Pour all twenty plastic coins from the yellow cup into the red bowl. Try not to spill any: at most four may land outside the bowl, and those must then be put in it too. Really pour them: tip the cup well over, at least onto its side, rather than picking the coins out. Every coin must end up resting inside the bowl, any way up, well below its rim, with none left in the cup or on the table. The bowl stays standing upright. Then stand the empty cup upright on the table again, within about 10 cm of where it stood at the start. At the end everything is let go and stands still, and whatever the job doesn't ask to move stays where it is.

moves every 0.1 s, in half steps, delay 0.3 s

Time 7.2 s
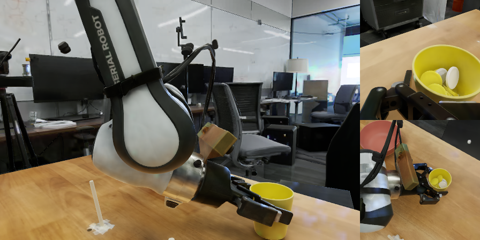C509 R546559358591539511513498401075e447429318

R498498502502502498460
R498498502502500500460
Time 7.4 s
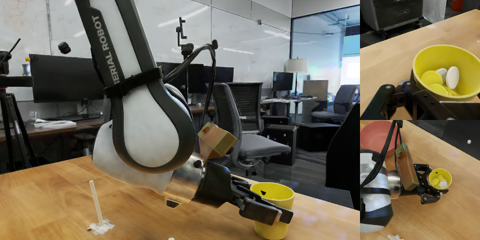C509 R546559358592538511513499401073e447429319

R496498503
R496498503
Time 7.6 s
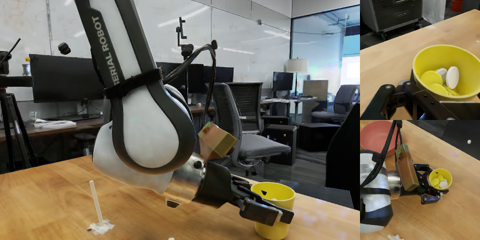C509 R547559358592538511512499401073e447429319

R496498503
hold
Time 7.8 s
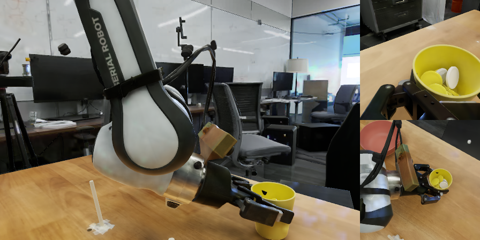C509 R547559358592537511512500401073e447429319

hold
hold
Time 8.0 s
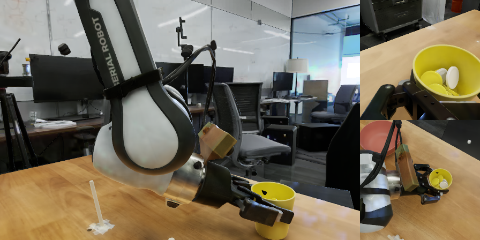C509 R546559358592537511512500401073e447429319

hold
hold
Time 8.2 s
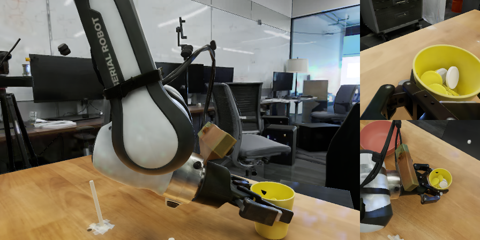C509 R546559359592537512512500401073e447429319

R498480498
R500462498
R496432501498498498490
R492406503494496499490
R474396518483486494490
R460394530473476492490
